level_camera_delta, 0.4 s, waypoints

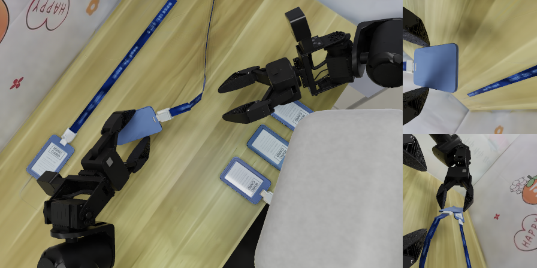R 33 840 189, -93 24 -30, -6 69 73, 92. L -131 901 161, 39 55 74, -33 -66 67, 68. Camera 1020, 0 99 15, 100 0 0

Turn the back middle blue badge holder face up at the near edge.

R449432462466470526501 L540464474537528521489
